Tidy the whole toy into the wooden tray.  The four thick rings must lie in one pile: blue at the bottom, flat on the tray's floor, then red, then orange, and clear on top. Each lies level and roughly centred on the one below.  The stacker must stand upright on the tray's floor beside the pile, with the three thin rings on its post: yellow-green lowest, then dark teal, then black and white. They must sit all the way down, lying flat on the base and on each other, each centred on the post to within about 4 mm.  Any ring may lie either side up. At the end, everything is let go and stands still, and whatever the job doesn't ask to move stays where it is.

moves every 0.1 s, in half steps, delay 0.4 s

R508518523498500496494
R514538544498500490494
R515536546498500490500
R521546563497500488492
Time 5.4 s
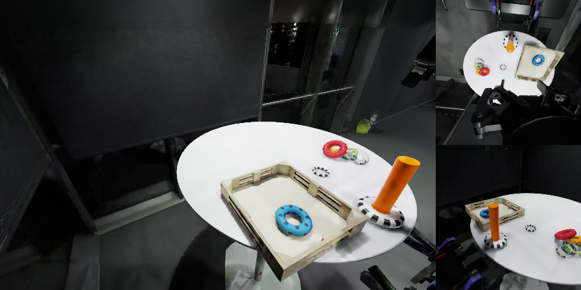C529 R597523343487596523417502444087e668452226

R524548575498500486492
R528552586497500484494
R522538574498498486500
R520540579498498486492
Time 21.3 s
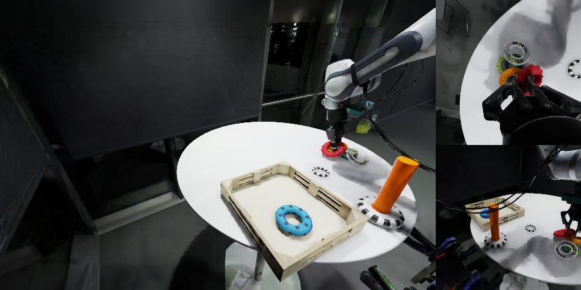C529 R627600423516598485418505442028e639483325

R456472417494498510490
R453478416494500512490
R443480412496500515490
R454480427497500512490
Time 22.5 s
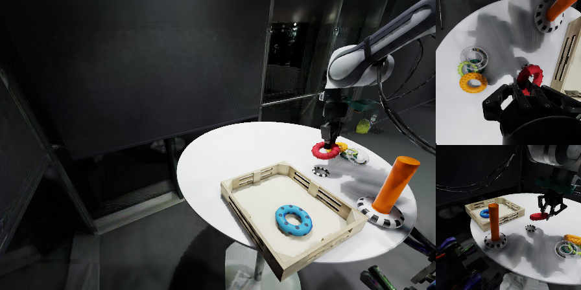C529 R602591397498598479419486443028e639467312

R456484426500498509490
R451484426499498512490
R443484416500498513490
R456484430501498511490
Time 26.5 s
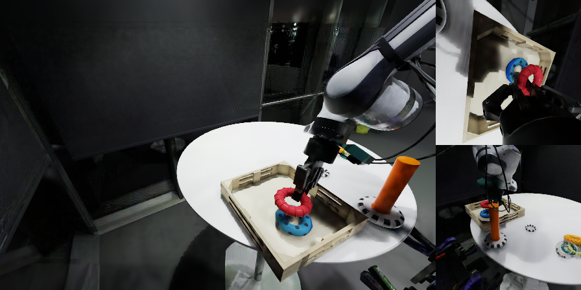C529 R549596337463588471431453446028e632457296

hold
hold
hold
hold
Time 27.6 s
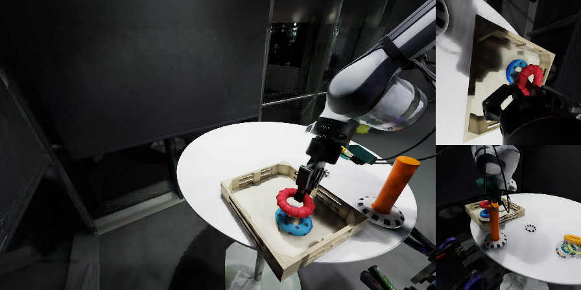C529 R551597336464589471430454445028e633456295

R493532503
R491524504
R489518505
R489514505
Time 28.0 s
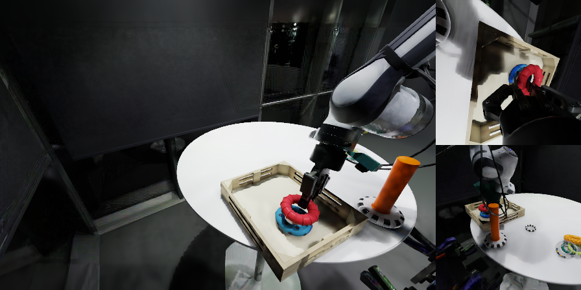C529 R553601334464589471430454445028e633457296

R489512505
R489512505498500501517
R489512505498500501517
R489510505498500501517
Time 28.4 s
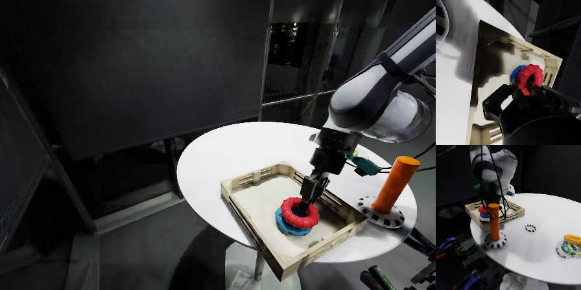C529 R553602334464589471430454445028e632458297

R488508508500500500511
R490506507
R494504505
hold
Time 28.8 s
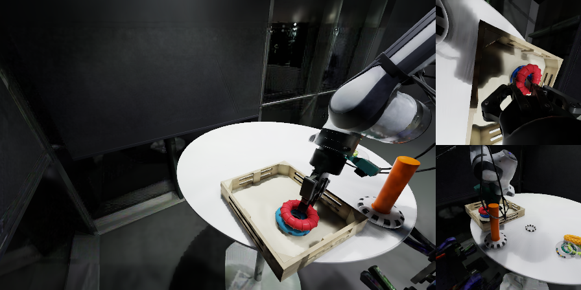C529 R553603334464589471430454445044e632458298

hold
hold
R505500502
R507500501
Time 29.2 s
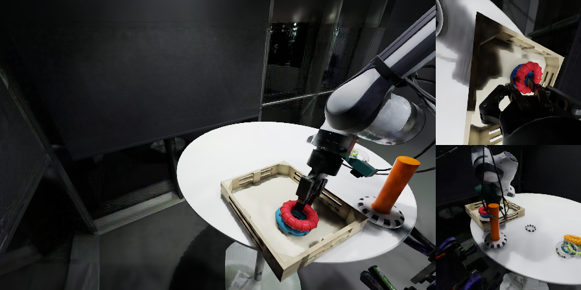C529 R551604335464588471430453446045e632459299

R504498500
R508480503
R509462505
R527436525499500494500
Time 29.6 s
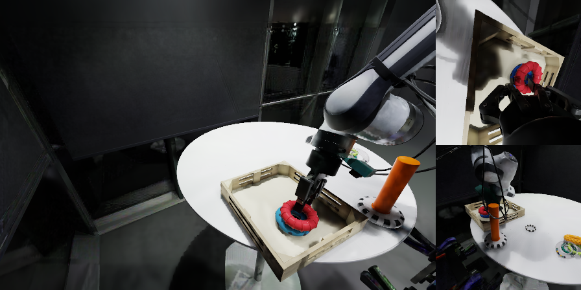C529 R551604335464589471430454445045e631459299

R546414540499500489500
R561420555499500485500
R569434562500502482500
R571452561500500480500
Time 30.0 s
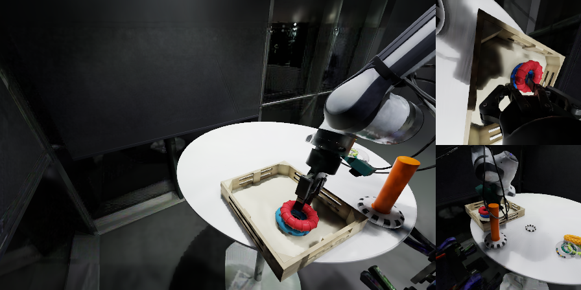C529 R551602336464589472431455444045e632458298

R556470544499500483500
R553482546497500484500
R553488550497502484500
R557490559496502482500
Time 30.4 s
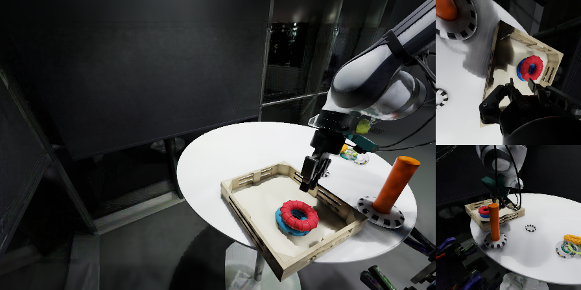C529 R560593347472592474428462442045e634455294

R545494549495502485500
R545500554495500485500
R544504556497500484500
R551508565497500484500
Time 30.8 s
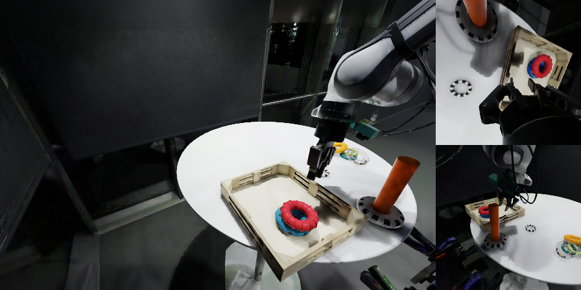C529 R569590356479595476425469441045e636455294

R539506555496500486500
R542508555495500485500
R543508559497500484500
R550510567496500482500
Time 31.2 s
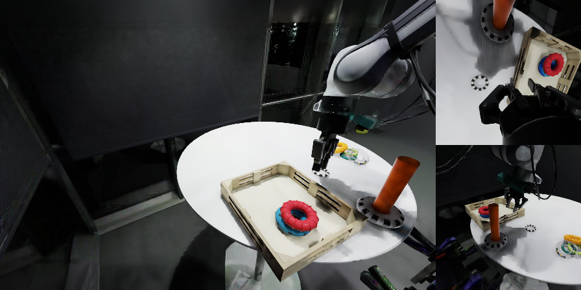C529 R577590366487596477424475440045e636457297

R540508556496502486500
R541510558495502485500
R543512562497502484500
R548512568498500481500
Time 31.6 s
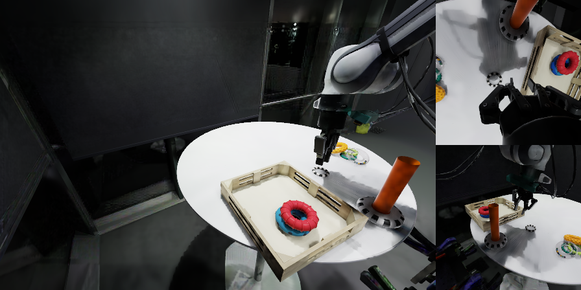C529 R585591375494597479423482439045e636460301

R538510557498502486500
R542512560496502486500
R545512563497502484500
R551512571496500482500
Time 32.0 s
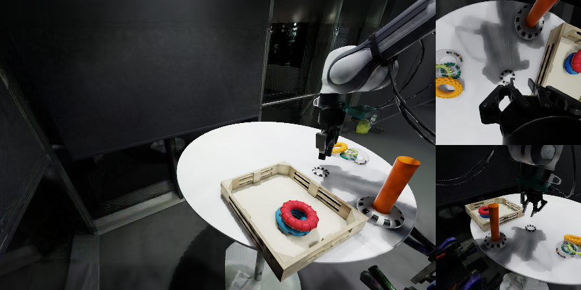C529 R593592385501598480422488439045e636463306

R541512558497500484500
R540512561498502486500
R543514564497502484500
R549512572497502484500
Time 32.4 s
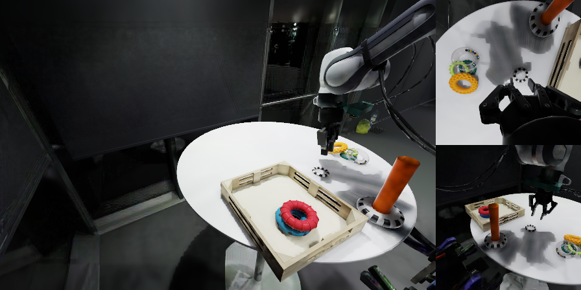C529 R600593395508598481422495438045e635467311

R540512561498502486500
R541512563498502486500
R538514557498500486500
R536512554496500486500
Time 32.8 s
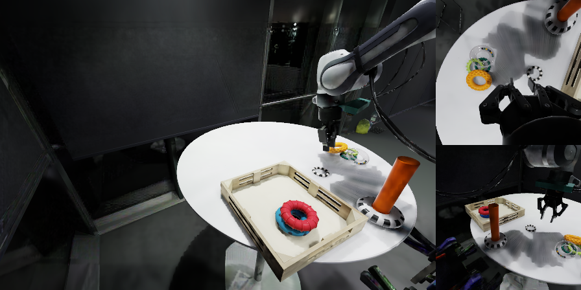C529 R607594403515597482422501438045e634472315

R531512547497500488500
R526510541496500491500
R519508531495500494500
R516506524496500495500
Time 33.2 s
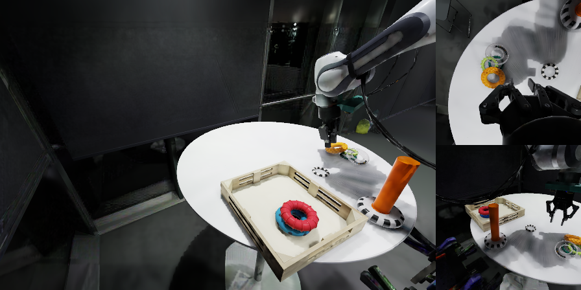C529 R615595413522596484422508438045e633478320

R514506520496498495500
R512506516496498495500
R511506515494498496500
R513506514494498496500
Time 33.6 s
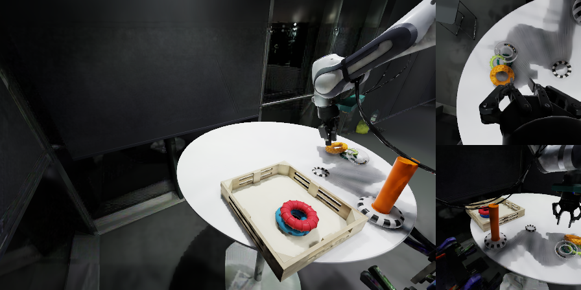C529 R618596419526595485422512438045e632483323

R513506514494498496500
R511506510495498498500
R506504504493498499500
R504504500494500501500
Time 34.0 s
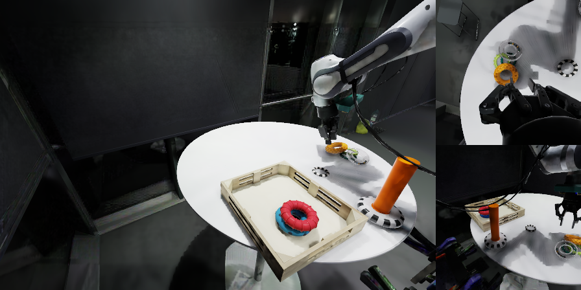C529 R620597421528595485423514438045e632485324

R501504497494500501500
R503504496494500501500
R502504495494500501500
R501504497
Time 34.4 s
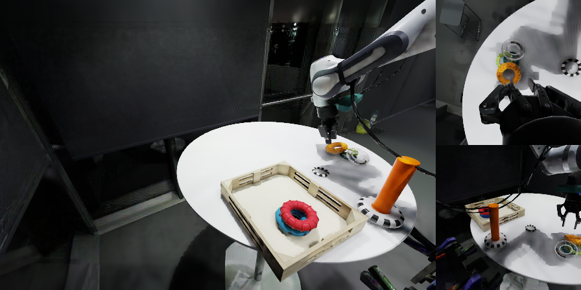C529 R621597423529595486423514438045e632487325

hold
hold
hold
hold
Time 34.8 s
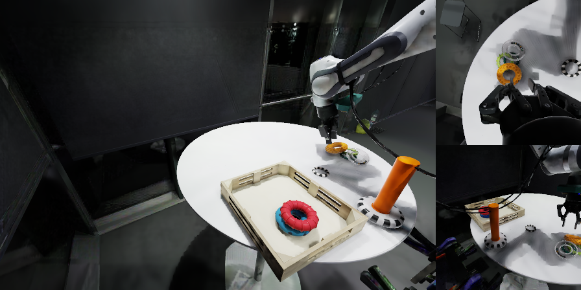C529 R621597423530594484423514438045e632488326

hold
R496498497
R496500497
R496500497
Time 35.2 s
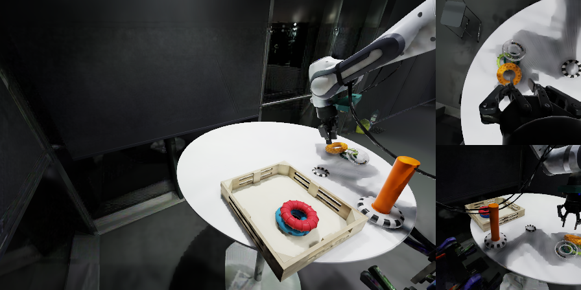C529 R622597423530594484423514437045e631489326

R496498497
hold
hold
R505514496499500498500
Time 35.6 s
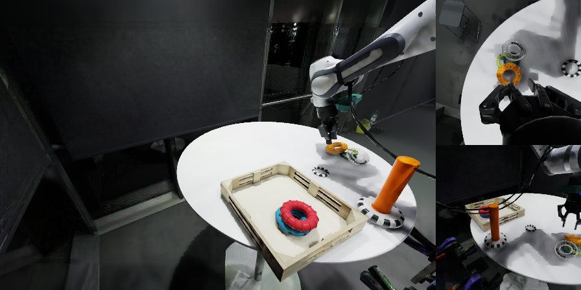C529 R621597423529594483423513438045e632489326

R510530493498500496500
R517552490496500495500
R523568487497500495500
R524568491
R524560495
R520542500
R517526503505498496500
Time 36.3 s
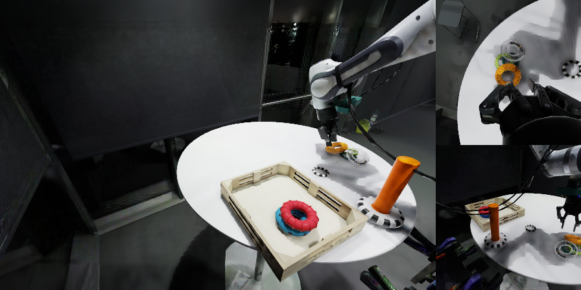C529 R622602421530593481423512437045e632491327

R512514503505498496500
R512508506505498496500
R510506506506498495500
R510504506506498495500
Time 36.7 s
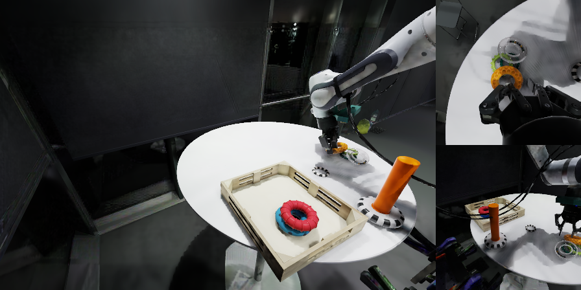C529 R624609420530593479423510438045e632494329

R510506506506498495500
R510506506506498495500
R511504504505498496460
R509504500503498496460
R504500498503500496460
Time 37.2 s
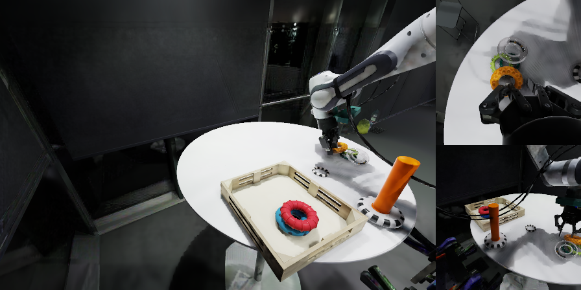C529 R624610420530593479423511438045e632494329

R501498497501500497468
R498496496502500499477
R498496496500500500485
R501496497500502500485
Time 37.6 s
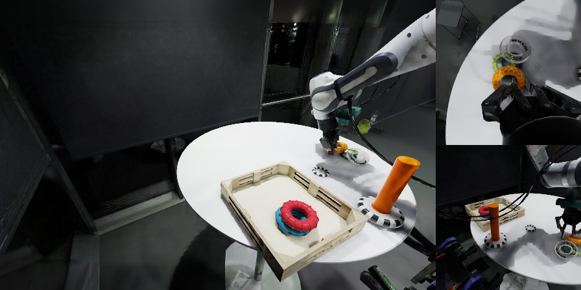C529 R626611421531593481424513437023e632494329

R501494497500502500485
R501494497
R501494497
R501496497
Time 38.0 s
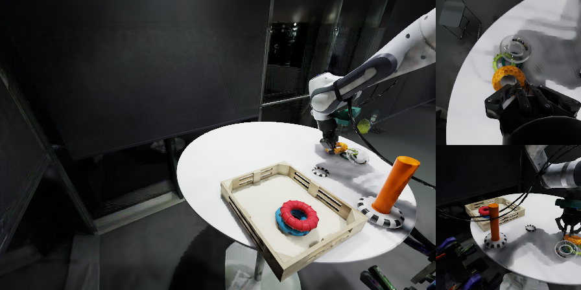C529 R625611421532593482424514437015e631494329

hold
R499484498
R499470498
R488446488501504502490
